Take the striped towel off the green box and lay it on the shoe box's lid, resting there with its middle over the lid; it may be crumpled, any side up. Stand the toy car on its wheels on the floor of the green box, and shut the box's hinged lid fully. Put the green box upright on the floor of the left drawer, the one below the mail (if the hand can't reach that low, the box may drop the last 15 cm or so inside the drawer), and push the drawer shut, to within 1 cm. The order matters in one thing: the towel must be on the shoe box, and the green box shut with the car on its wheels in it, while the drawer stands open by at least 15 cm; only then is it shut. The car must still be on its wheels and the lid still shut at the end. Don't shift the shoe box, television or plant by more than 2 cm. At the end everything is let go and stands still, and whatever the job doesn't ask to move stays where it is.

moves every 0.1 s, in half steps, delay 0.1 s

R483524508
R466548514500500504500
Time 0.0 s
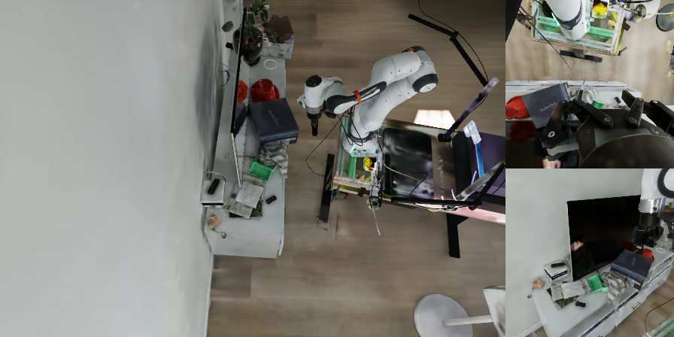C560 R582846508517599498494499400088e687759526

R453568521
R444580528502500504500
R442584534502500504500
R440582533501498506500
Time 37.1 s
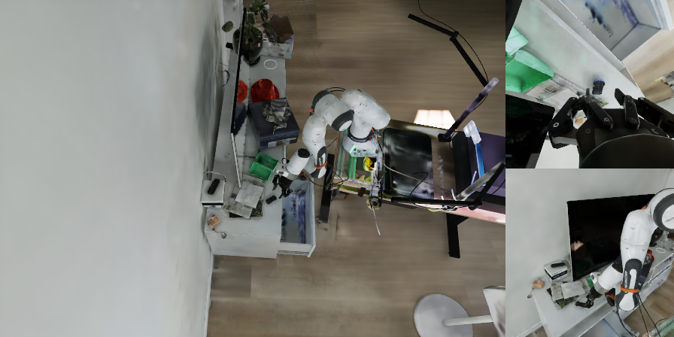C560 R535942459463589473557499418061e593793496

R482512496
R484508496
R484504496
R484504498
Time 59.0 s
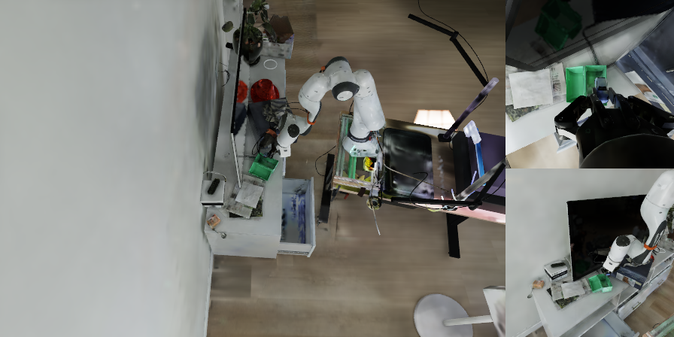C560 R525923519469593517548500588033e601771525

R484502500
R490504497
R494504495
R498502496
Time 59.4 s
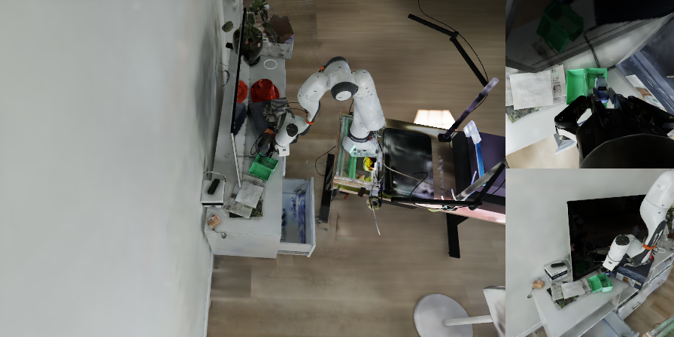C560 R523923519468593517547500588033e601772526

hold
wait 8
R500520502
R498544502
R494566503
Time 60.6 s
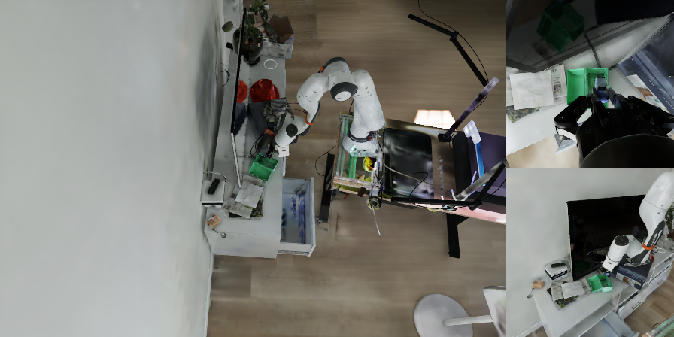C560 R523924519468593517547500588033e599773526

R489582505
R486566502
R484564500
R482556498
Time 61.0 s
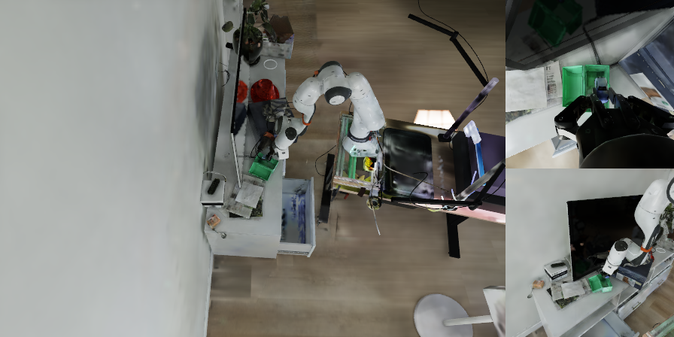C560 R523933520469594517547499589033e594778525

R482552498
R486540498
R486536498
R488532499
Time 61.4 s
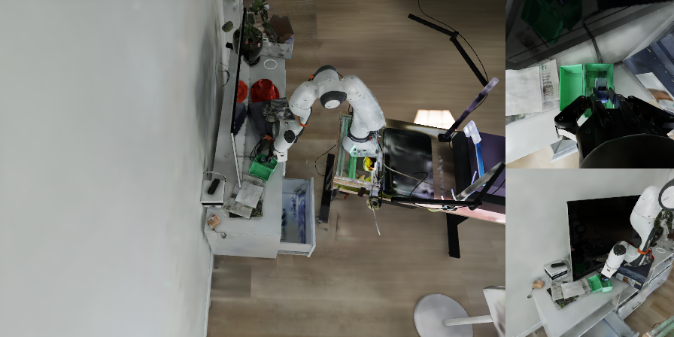C560 R522938520469594517547499588033e590783524

R490528499
R490528499
R492528499
R492528499
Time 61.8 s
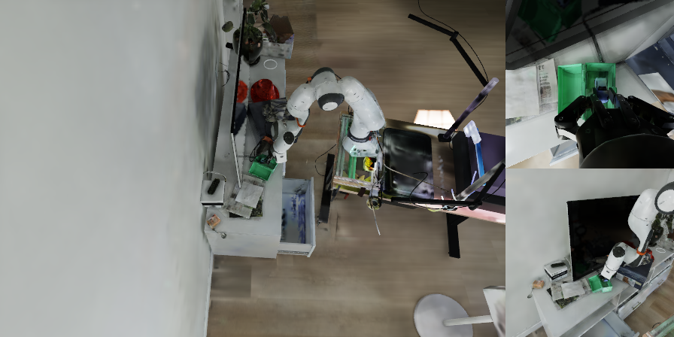C560 R521942520469594517547499588033e588787524

R492526499
R492520497
R492514497
R494510497
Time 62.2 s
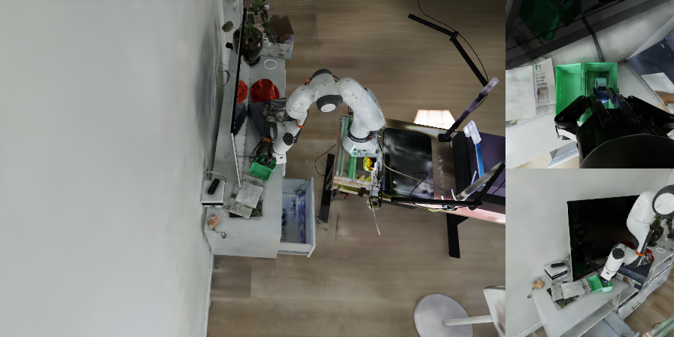C560 R521945520469594517547499588033e586789523

R494506495
R496506496
R496506496
R496506498500500502514
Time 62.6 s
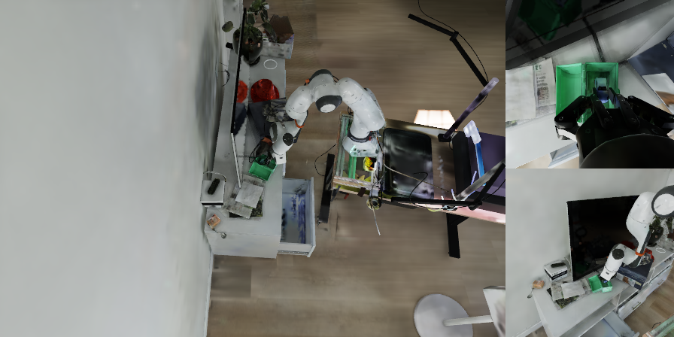C560 R521945520469594517547499589033e586789523

R498504500500502500507
R498502502500502500507
hold
hold
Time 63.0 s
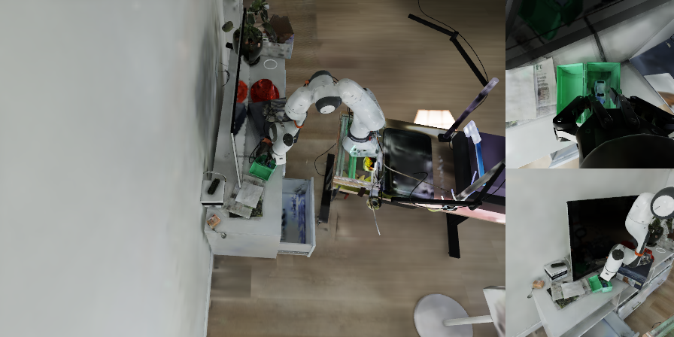C560 R520946519468593517546500589040e586790522

hold
hold
hold
hold
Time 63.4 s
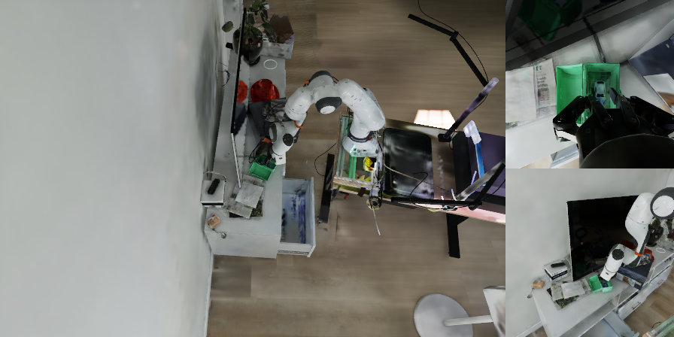C560 R520946520468593517547500588040e586790522

hold
hold
hold
hold
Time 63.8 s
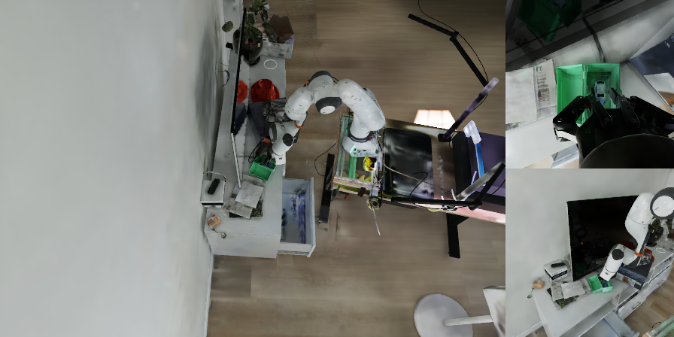C560 R520946520468593517548500588040e586790522

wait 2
R508462499
R513424495
R518392482508496503500
R524370470513496508500
R526394447526494517494
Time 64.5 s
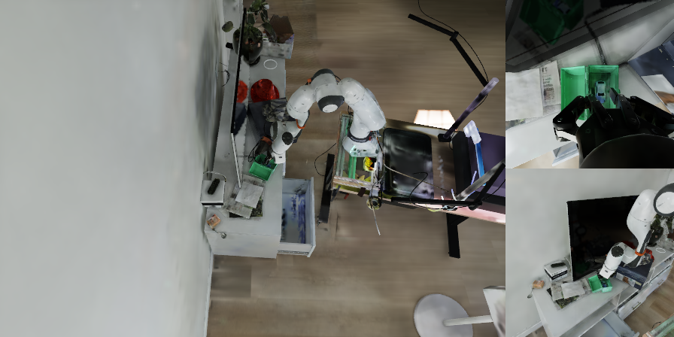C560 R519940518469593516547500588040e589786521

R528426433540494523494
R525460420547494526491
R518480411549494530500
R508488410549494532492
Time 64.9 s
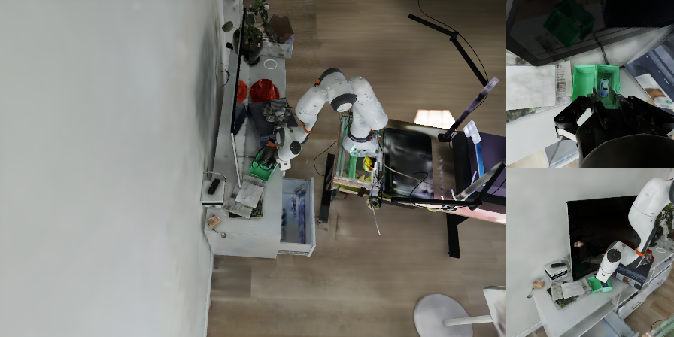C560 R522930507460586531543488589032e598778512

R500494413546494534500
R495512419544496533493
R489528418541496531500
R486534432531498526500
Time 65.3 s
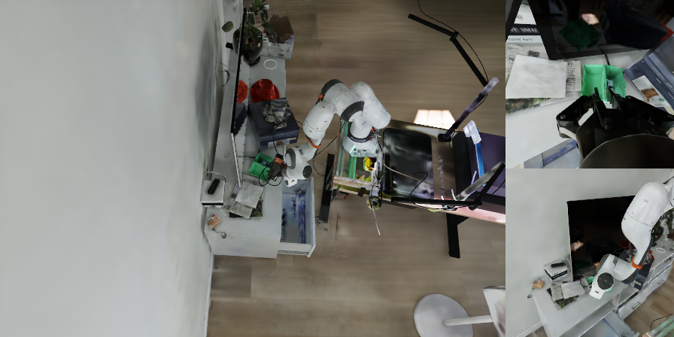C560 R525929495448573546541474588025e601780500

R482556444524498523500
R479570457520500520500
R478570467516502518500
R472562485510502515500
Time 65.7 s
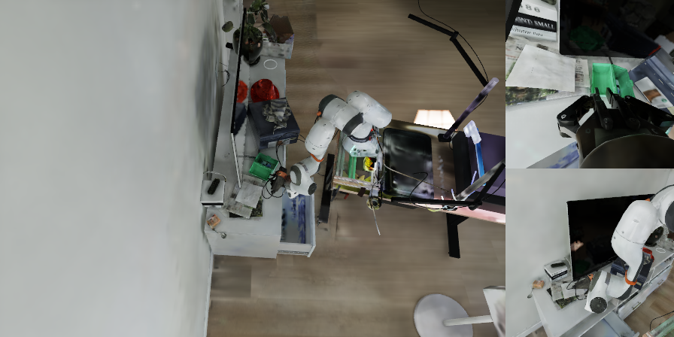C560 R526936486441560554540464584023e600790488

R464548498504502515500
R458532511501504512500
R454520519499502512500
R454514519499502512500
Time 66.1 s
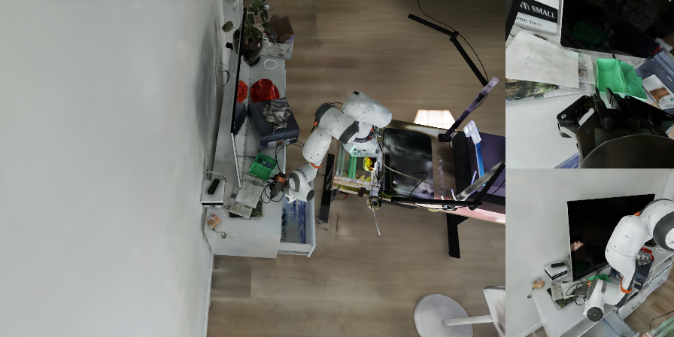C560 R523946486440556557541461582023e597801483

R456514517497500510500
R462514512495500509500e476522517
R471514507495500507500
R473514505495500507500
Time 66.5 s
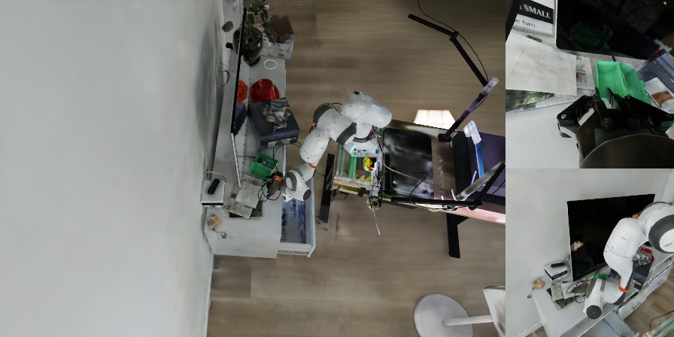C560 R520947489439554558543460581023e596804483

R476512499493500507500
R474510497493498507500
R474512499493498507500
R476510499493498507500
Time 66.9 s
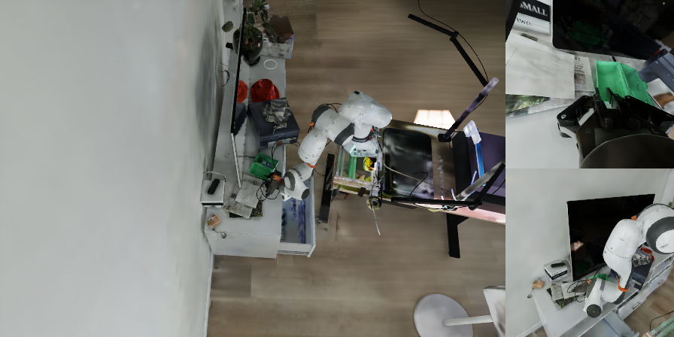C560 R518949492439553559543460581023e594805484

R480510496493500505500
R483506492493500505500
R483504490493498505500
R485502490493498505500
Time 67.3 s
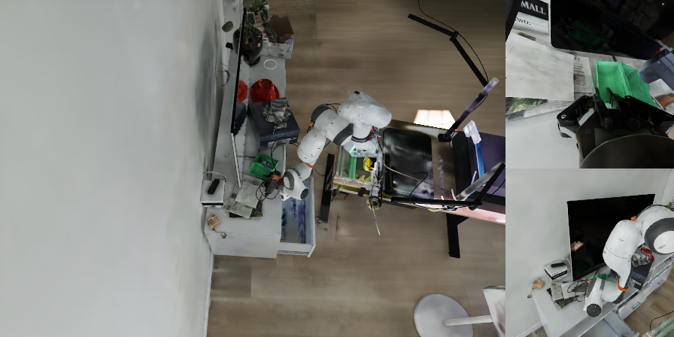C560 R517950493439553559543460581023e593806485

R485502490493498505500
R489502493493500505500
R493504495496500504500
R496502498
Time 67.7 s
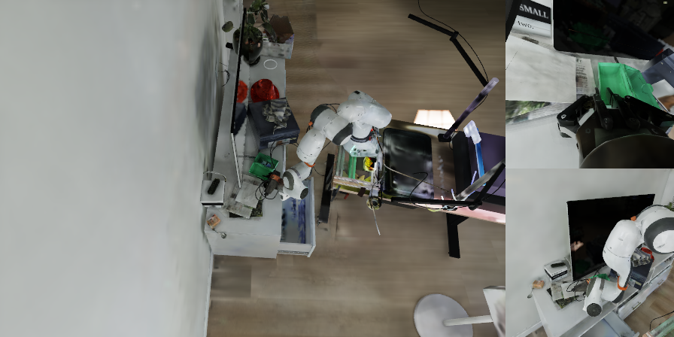C560 R515950492438554557543462582023e593807485

hold
hold
hold
R502500498500500500478
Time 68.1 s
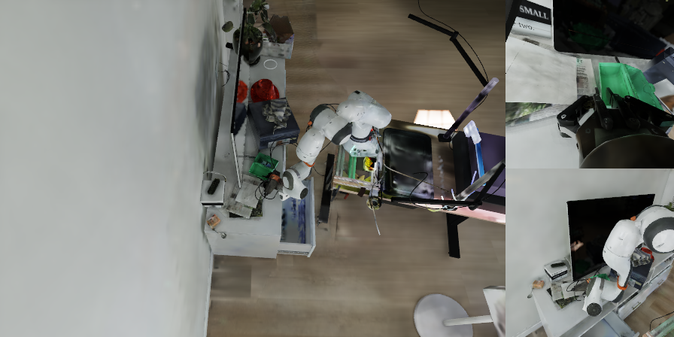C560 R515950492438554557543464582023e592807486

R502500498500500500478
R502500500500500500480
R500498502502500500490
hold
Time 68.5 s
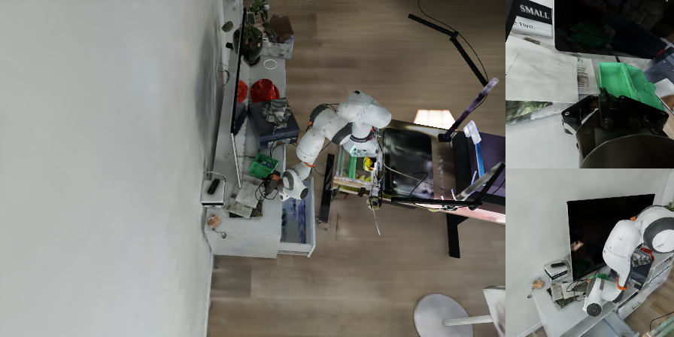C560 R515950491438554556543464583004e592807486

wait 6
R492490501487504509497
R486482500472508517497
R482472500461512524497
R484466500453514525497
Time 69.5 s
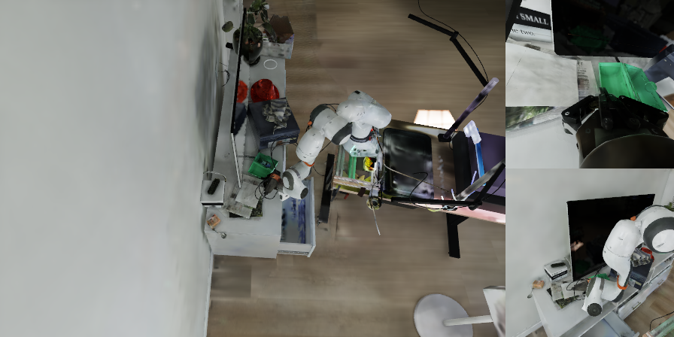C560 R513949491436553555547471583003e592806486

R490462501449514524497
R494460503447514524497
R499460506447514524497
R503460508449514524497
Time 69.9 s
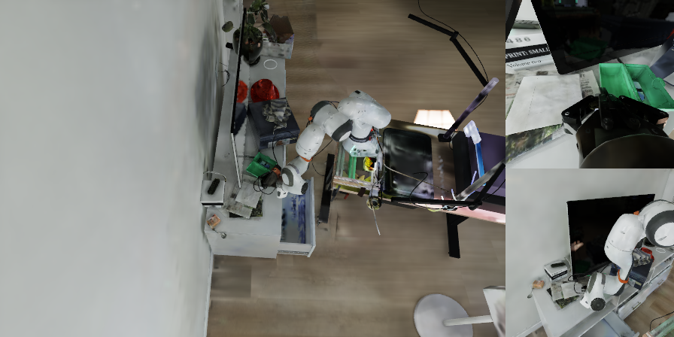C560 R510945490431554549554494584003e592803488

R507462513449514524497
R509462513451514527497
R512462516451516527497
R514462518450516529497
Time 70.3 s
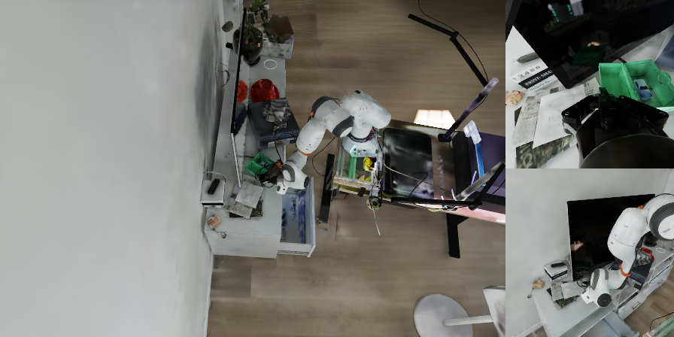C560 R507940490425553540558521579003e593798491

R516462520452516531497
R520464522452516531497
R523464525454516533497
R525466525456516533497
